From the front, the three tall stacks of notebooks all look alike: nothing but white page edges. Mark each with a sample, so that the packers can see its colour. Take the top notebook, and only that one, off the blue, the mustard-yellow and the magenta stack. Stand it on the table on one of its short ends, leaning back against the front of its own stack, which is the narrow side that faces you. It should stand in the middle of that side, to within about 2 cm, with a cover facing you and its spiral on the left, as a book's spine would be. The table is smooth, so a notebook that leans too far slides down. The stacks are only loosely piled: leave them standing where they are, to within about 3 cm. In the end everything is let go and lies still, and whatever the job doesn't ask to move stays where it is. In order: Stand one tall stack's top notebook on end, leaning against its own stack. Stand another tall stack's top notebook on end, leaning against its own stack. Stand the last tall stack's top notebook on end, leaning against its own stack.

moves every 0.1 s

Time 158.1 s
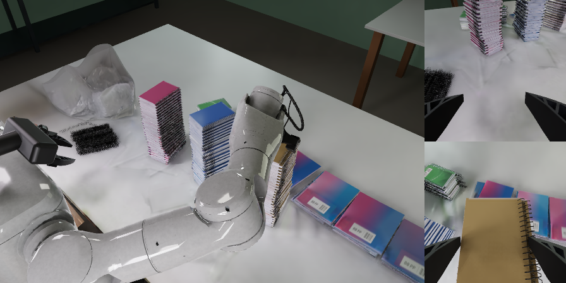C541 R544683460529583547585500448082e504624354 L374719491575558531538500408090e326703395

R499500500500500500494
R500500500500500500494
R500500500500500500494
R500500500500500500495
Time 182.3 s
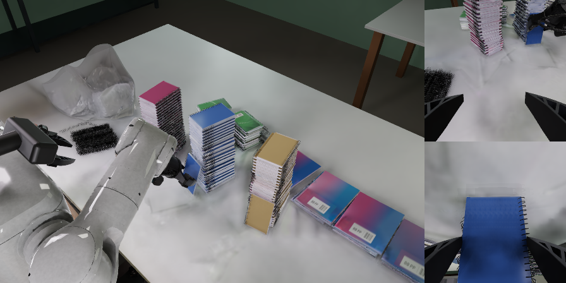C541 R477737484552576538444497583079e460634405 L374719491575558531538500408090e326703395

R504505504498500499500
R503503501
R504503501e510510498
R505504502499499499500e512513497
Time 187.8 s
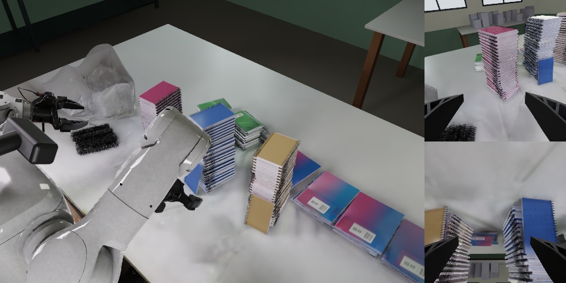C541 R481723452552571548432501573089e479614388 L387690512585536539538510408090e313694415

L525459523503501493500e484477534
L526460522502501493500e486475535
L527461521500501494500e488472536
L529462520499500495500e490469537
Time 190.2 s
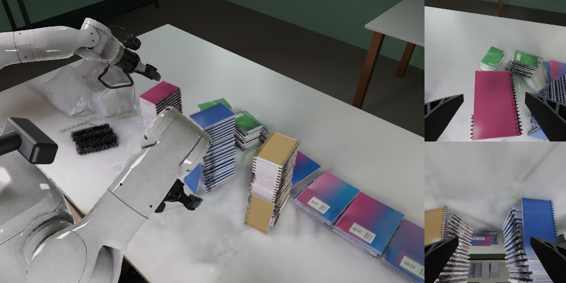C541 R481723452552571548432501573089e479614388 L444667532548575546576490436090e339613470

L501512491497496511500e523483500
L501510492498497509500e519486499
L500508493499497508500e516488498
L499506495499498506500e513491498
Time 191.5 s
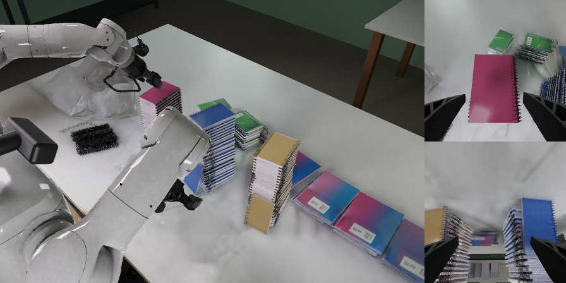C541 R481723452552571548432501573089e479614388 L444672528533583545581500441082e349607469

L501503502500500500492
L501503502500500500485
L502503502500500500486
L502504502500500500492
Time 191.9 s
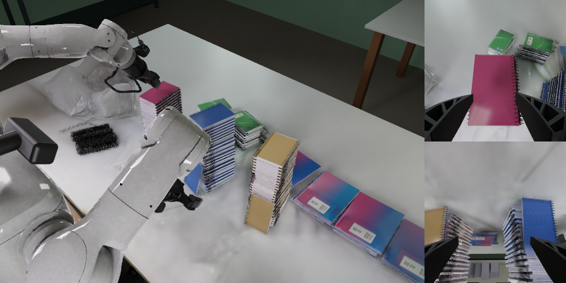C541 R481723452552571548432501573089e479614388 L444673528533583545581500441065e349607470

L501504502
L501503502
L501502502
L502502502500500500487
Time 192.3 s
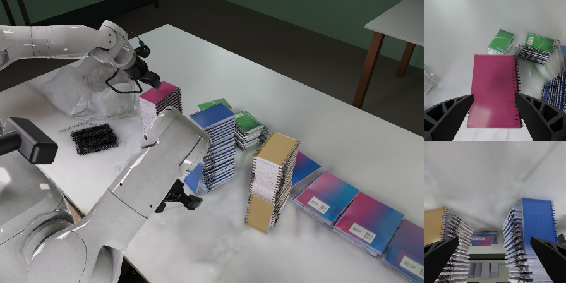C541 R481723452552571548432501573089e479614388 L444674529533583545581500441061e350607470

L502503502500500500487
L502503502500501500492
L501503502
L501503502
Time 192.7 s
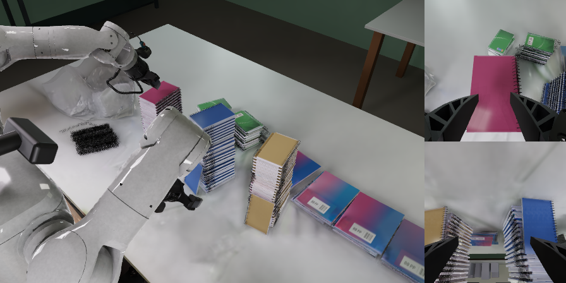C541 R481723452552571548432501573089e479614388 L445675530533583545580500440051e351608470

L501503501
L501503501
L501503502
L502503502
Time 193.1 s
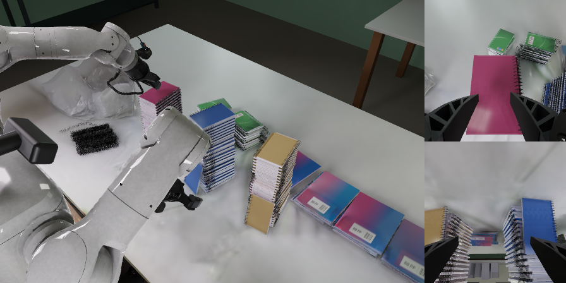C541 R481723452552571548432501573089e479614388 L445676531533583545580500440051e351608471

L502503502
L502503502
L501502502
L501502502
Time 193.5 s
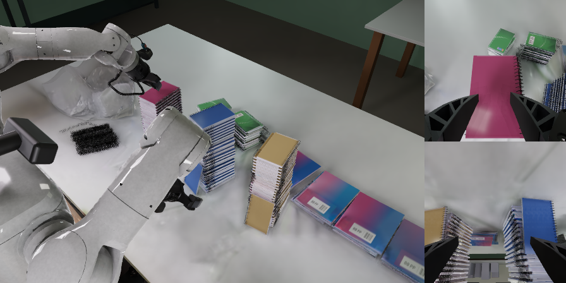C541 R481723452552571548432501573089e479614388 L446677531533583545580500440051e352609471

L502502502
L502503502
L502503502
L502503502
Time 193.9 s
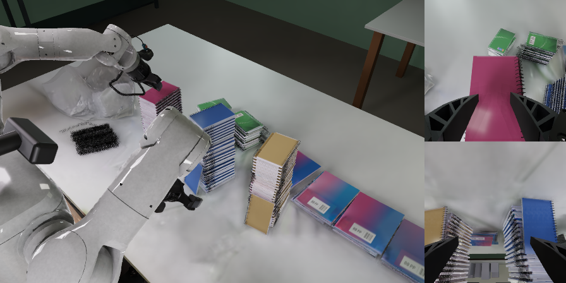C541 R481723452552571548432501573089e479614388 L446678532533583545580500440051e353609471

L502502501
L502502501
L502502502
L502503502
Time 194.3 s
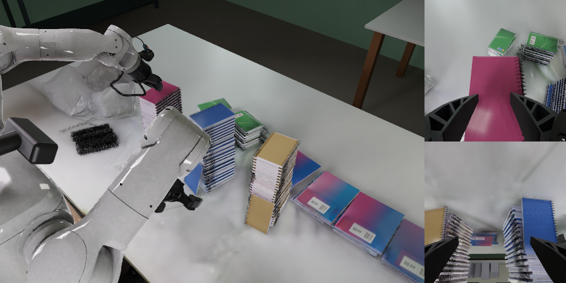C541 R481723452552571548432501573089e479614388 L446679533533583545580500440051e353609471

L502503502
L502503502
L502502501
L502502501
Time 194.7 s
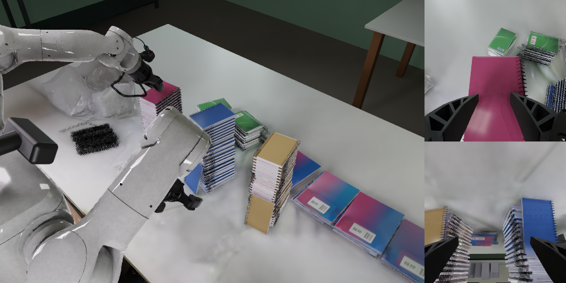C541 R481723452552571548432501573089e479614388 L447680533533583545580500440051e354610472

L502502502
L502502502
L502503502
L502502501
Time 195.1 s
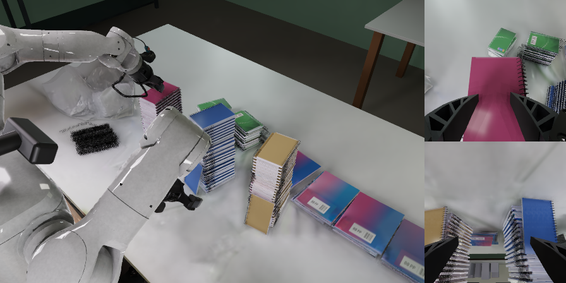C541 R481723452552571548432501573089e479614388 L447681534533583545580500440051e355610472

L502502501
L502502502
L502502502
L501502501
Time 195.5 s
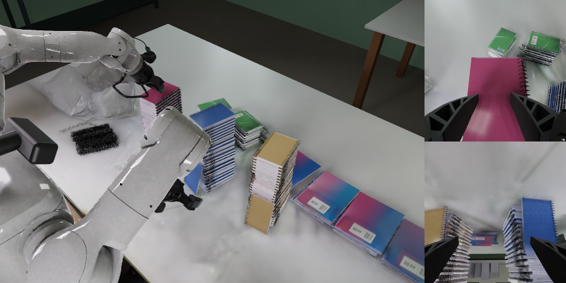C541 R481723452552571548432501573089e479614388 L448682535533583545580501440051e355610472

L501502500
L501502499
L501502499
L500502500
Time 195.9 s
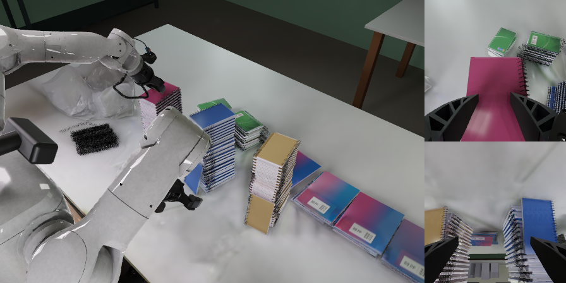C541 R481723452552571548432501573089e479614388 L448682535533583545580501440051e356610472

L500502500
L500503500
L500503500
L500503500
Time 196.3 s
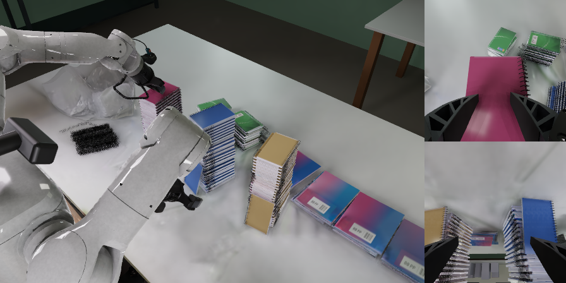C541 R481723452552571548432501573089e479614388 L448683535533583545580500440051e356611473

L500503500
L500503500
L500503500
L500503500
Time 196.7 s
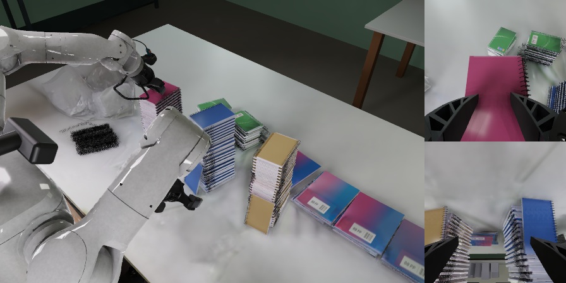C541 R481723452552571548432501573089e479614388 L448684535533583545580500440051e356611473

L500503499
L500504499
L499505499
L500500500
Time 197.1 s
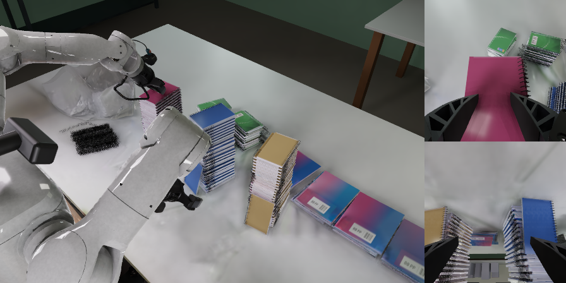C541 R481723452552571548432501573089e479614388 L448684535534582546580500440051e356611473

hold
hold
hold
hold
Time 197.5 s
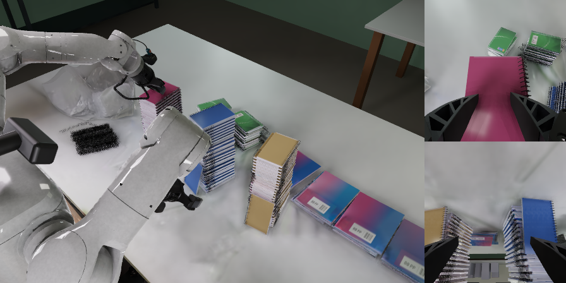C541 R481723452552571548432501573089e479614388 L448684535533583545580500440051e356611473

L500500500500500500517
L500499499500501500517
L500498499500501500528
L499498500500500500519
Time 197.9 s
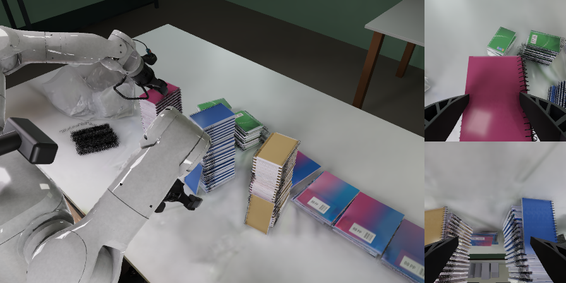C541 R481723452552571548432501573089e479614388 L448684535533583545580500440079e356611473

L500499500500500499515
L500499500501500499506
L500500501
L500501501
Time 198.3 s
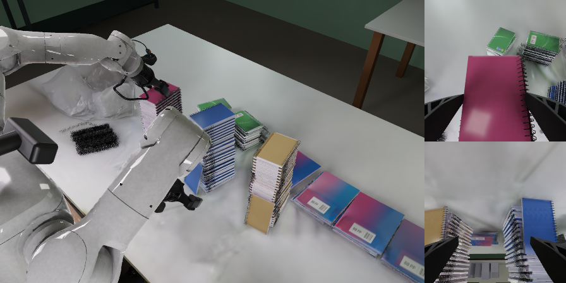C541 R481723452552571548432501573089e479614388 L448684535534582545580500440089e355611473

L500502501
L499503501
L499503500
L500503500
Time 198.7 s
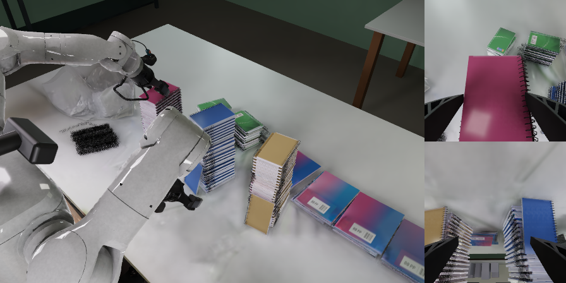C541 R481723452552571548432501573089e479614388 L448684535534582546580500440089e355611473

L500503500
L500503500
hold
hold
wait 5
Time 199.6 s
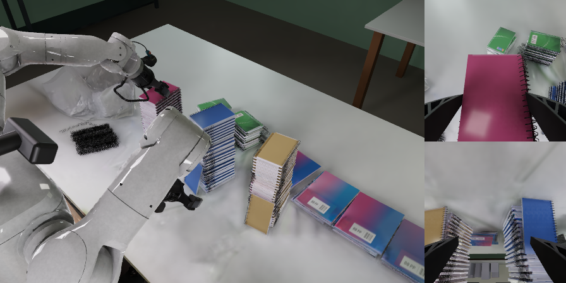C541 R481723452552571548432501573089e479614388 L448685535534582546580500440089e355611473

L500500500500500500495
L500500500500500500495
L500500500500500500494
L500500500500500500494
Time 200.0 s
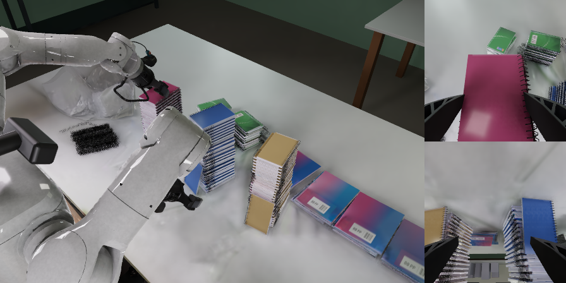C541 R481723452552571548432501573089e479614388 L448685535534582546580500440083e355611473

L500500500500500500494
L500500500500500500494
L500500500500500500494
L500500500500500500495
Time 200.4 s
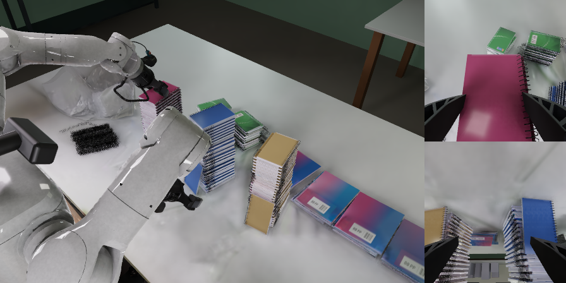C541 R481723452552571548432501573089e479614388 L448685535534582546580500440080e355611473

L500500500500500500495
L500500500500500500507
hold
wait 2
L500495500
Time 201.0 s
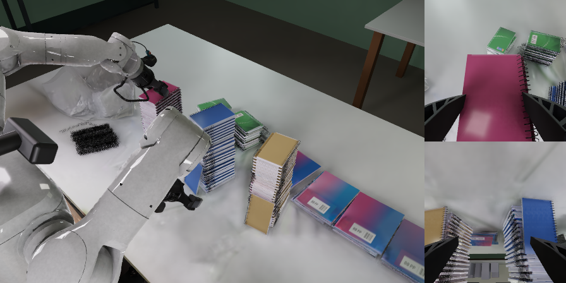C541 R481723452552571548432501573089e479614388 L448685535534582546580500440080e355611473

L499491499
L492482489502504501500
L486476480504508500500
L487480482503508499500
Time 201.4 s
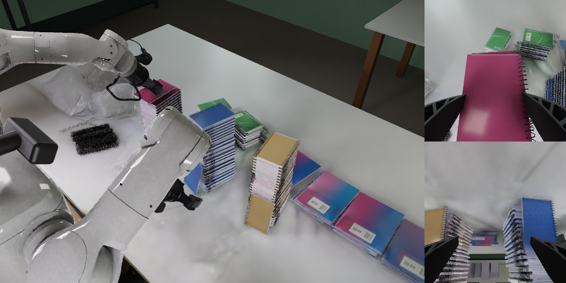C541 R481723452552571548432501573089e479614388 L444679529536581545575503434080e349610471

L490488488503506499500
L492492489503505500500
L492493488502505500500
L492492490502505500500
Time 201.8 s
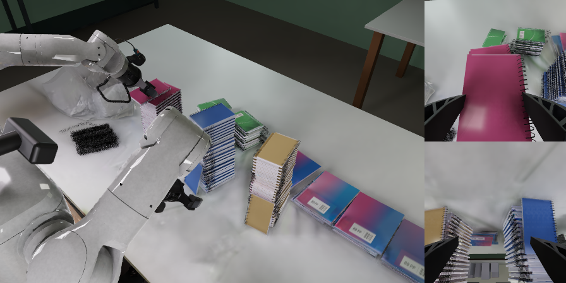C541 R481723452552571548432501573089e479614388 L441677525540580545570505429080e341612469

L492493490502504500500
L492492489503504500500
L491495489504506500500
L491498489504508500500
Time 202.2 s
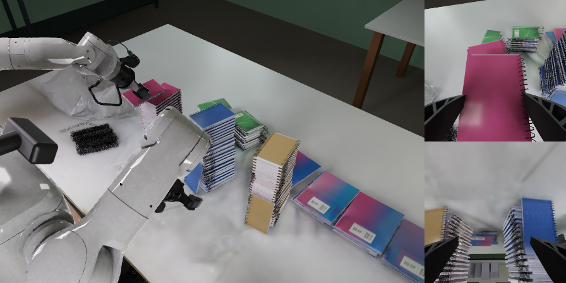C541 R481723452552571548432501573089e479614388 L437676520543578545564509424080e334615468

L491500488504508501500
L492499489504507501500
L495498492503505501500
L494500492503506501500e489503495
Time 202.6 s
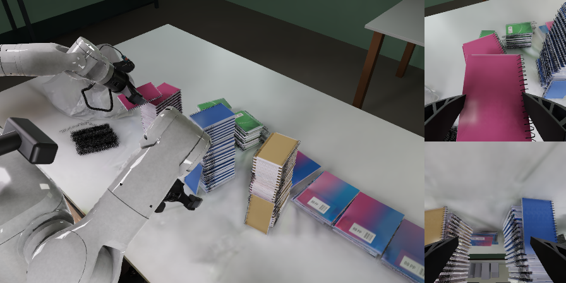C541 R481723452552571548432501573089e479614388 L434676516545577545556515418080e328619467

L493502490505509501500e486506494
L492502489506509502500
L493501490505507502500
L493502490504508501500
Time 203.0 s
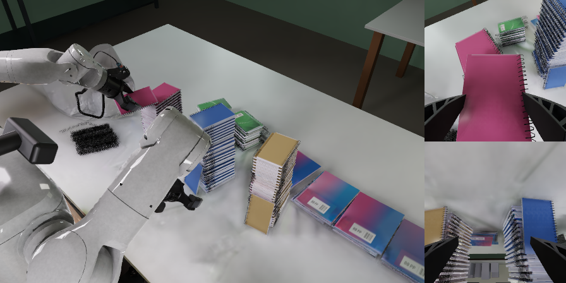C541 R481723452552571548432501573089e479614388 L431678512548575545545523414080e323623465

L493503490505509501500
L493503489505508501500e485520494
L494502489504507501500e487518494
L494501491506508501500
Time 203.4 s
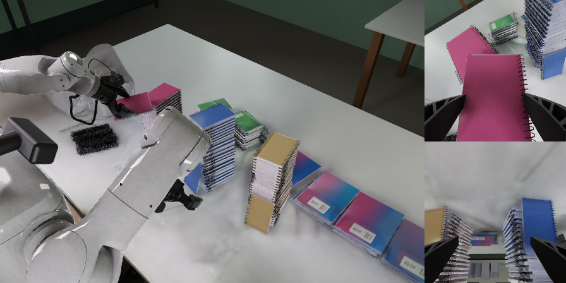C541 R481723452552571548432501573089e479614388 L428681508551574544533531411080e317632463

L494503491506509502500
L497506490505509503500
L499501495503505501500
L499499498
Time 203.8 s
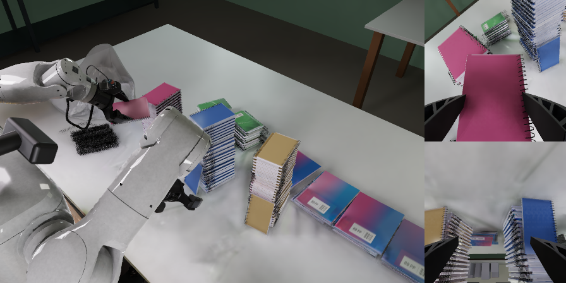C541 R481723452552571548432501573089e479614388 L427683505553573543523536410080e315640462

L498496500501500498500
L497497499502502499500
L497501499505506501500
L498504500508509502500e496441485
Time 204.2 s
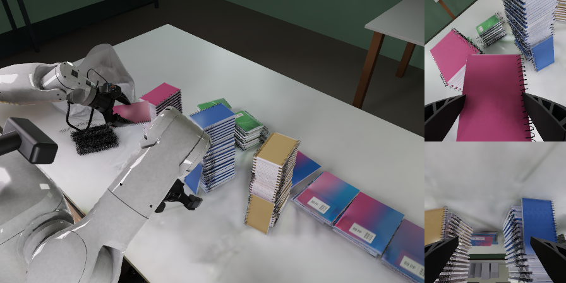C541 R481723452552571548432501573089e479614388 L427685503555572542518539410080e314635460

L491507504510509506500e500452487
L494515501508509507500
L496517500506508507500
L498516500505509506500
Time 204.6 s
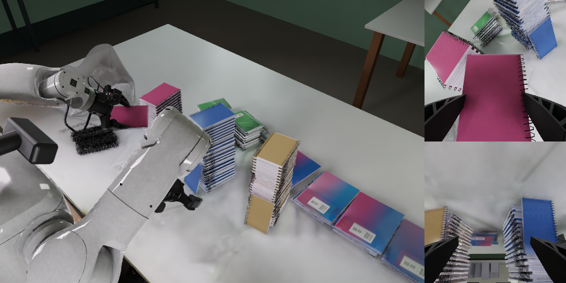C541 R481723452552571548432501573089e479614388 L426689504555572543502550413080e315623458

L499510500504506504500e506487500
L497511502504505505500e507487501
L499513501506508505500
L499516501506509506500
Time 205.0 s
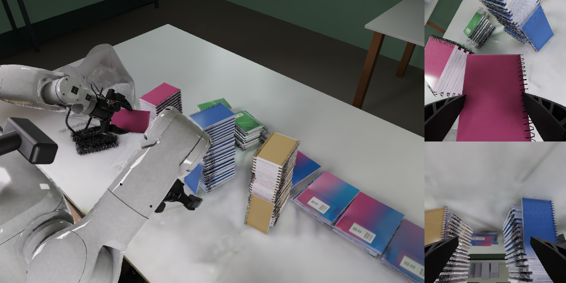C541 R481723452552571548432501573089e479614388 L426694504555572542489556418080e317619458

L498512500504505505500
L499510501504506504500
L500512501506508505500
L498516501506508506500
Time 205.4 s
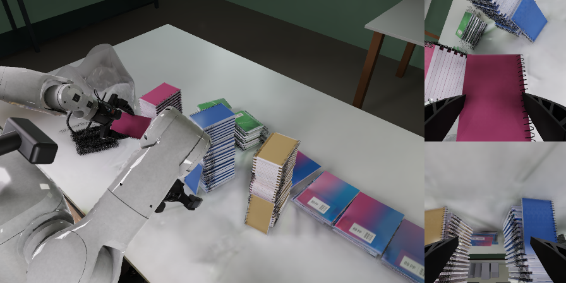C541 R481723452552571548432501573089e479614388 L426699504554573542477561424080e319618460

L499511500504506504500
L499511501504506504500
L500512501506508505500
L499515500506509506500
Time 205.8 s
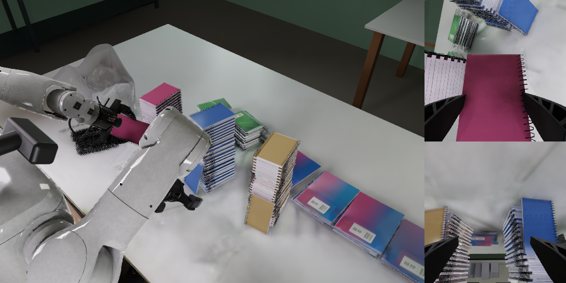C541 R481723452552571548432501573089e479614388 L426704503554573541465564432080e322616461

L499510500504506504500
L499510501504506504500
L501512502506508504500
L500515502507509505500
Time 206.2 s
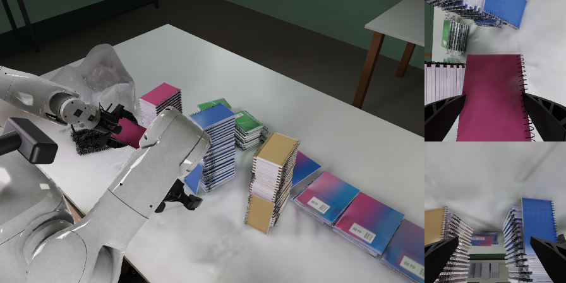C541 R481723452552571548432501573089e479614388 L426709504554574540454566441080e326614463

L500510501504506504500e512492504
L500509501505507505500e516490504
L502511503508510506500
L501511502507508506500
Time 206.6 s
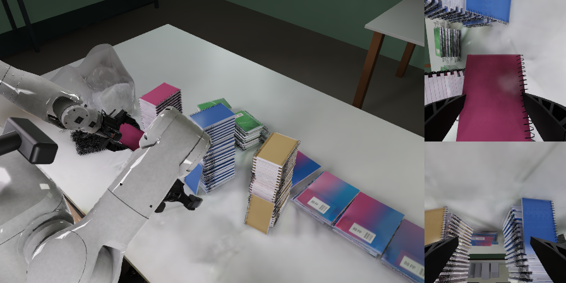C541 R481723452552571548432501573089e479614388 L426713504554574540443567452080e332611465

L502510503508509507500
L503510504510512508500
L503512504511513510500
L504512504511513510500
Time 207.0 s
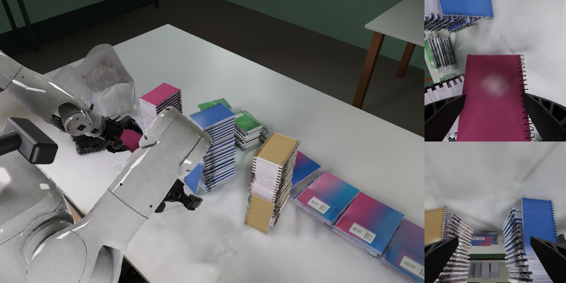C541 R481723452552571548432501573089e479614388 L427718505551575542429564473080e341609468

L505511504512514510500
L504512504511514510500
L504512504511513510500
L504511505511513510500
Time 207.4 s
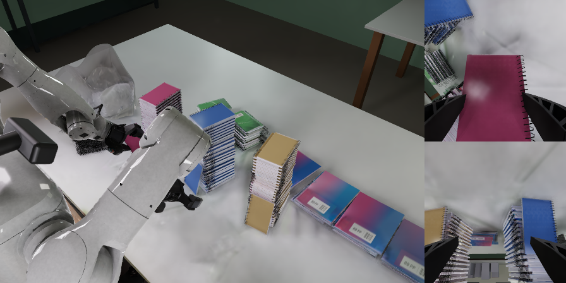C541 R481723452552571548432501573089e479614388 L428723507549575544417556497080e353606470

L505511503510514510500
L505510504510513509500e534495499
L503507503507508506500e526496499
L501507503506507507500
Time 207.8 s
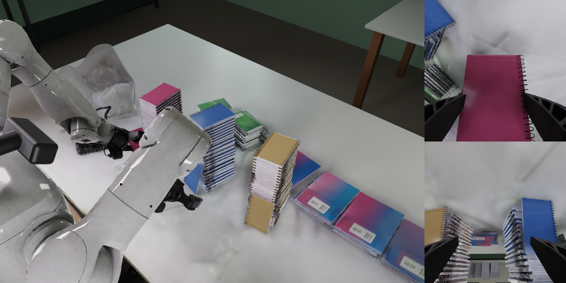C541 R481723452552571548432501573089e479614388 L429726507547576545412545516080e364605470

L503506504507509507500
L503506504507509507500
L501504502504505504500
L501504502504504504500
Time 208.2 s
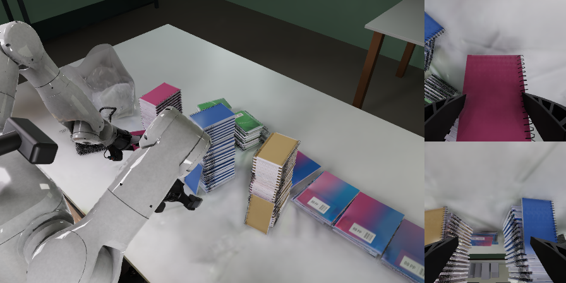C541 R481723452552571548432501573089e479614388 L430729508546576546411536528080e371605469

L502504503505506504500
L503505503505507505500
L502504503504506505500
L502503502503504503500
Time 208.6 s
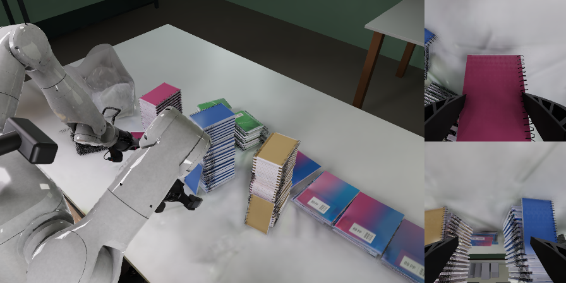C541 R481723452552571548432501573089e479614388 L431731509545576546412529537080e376605469

L502503502503503503500
L501503503503504503500
L502502503504505503500
L502502502503504503500
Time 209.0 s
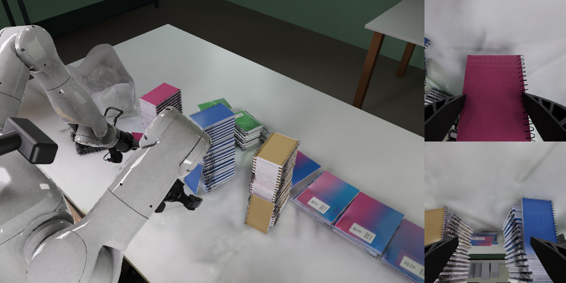C541 R481723452552571548432501573089e479614388 L431732509544577547413523543080e380606468

L503502501503504503500
L502502502503504503500
L501503502503504503500
L501503503503504503500
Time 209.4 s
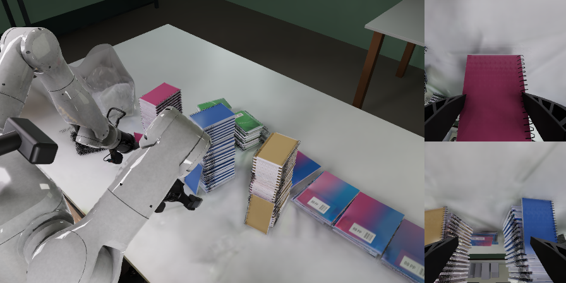C541 R481723452552571548432501573089e479614388 L432733510543577547415518549080e383606467

L502502503503504503500
L502502503504504503500
L502502502504504503500
L501503501502503503500
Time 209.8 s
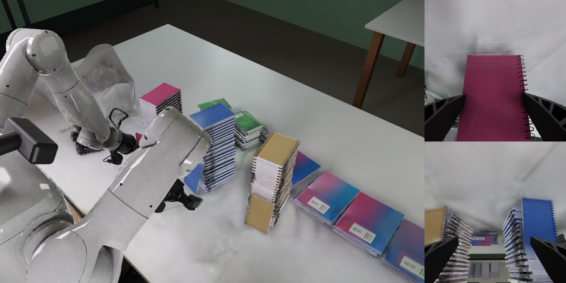C541 R481723452552571548432501573089e479614388 L432735510543577548417512554080e386607467

L501501502
L501499502
hold
L501499501
L501499501
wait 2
L503501503502501501500
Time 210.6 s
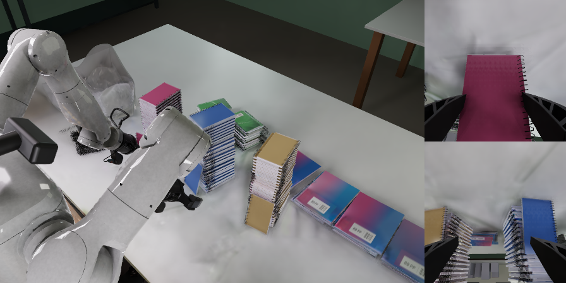C541 R481723452552571548432501573089e479614388 L432735511542577548417511555080e388607466

L504503505503502502500
L505505504502502502500
L504504503501501502500
L504504503501502502500
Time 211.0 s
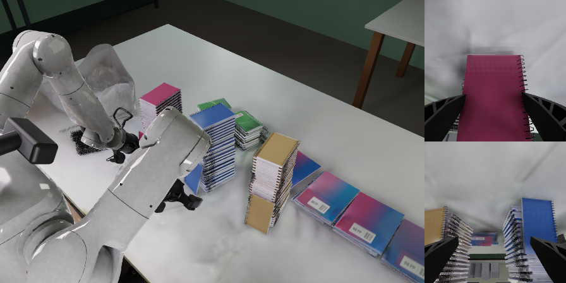C541 R481723452552571548432501573089e479614388 L434736513541576550418507557080e390609466

L504504503
L503504502501501502500
L502504501
L503504501501501501500
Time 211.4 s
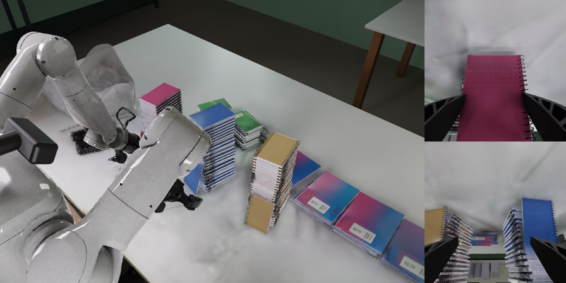C541 R481723452552571548432501573089e479614388 L435737514540576551419504558080e392610466

L502504501
L503503501500501501500
L503502501500501501500
L503502501501501501500
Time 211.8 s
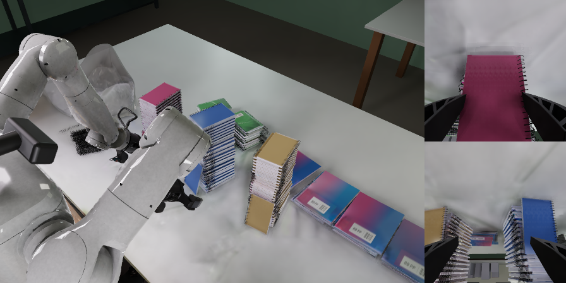C541 R481723452552571548432501573089e479614388 L435738515539577551419502559080e393611466

L502503501
L502503500500501501500
L502503501
L502503501
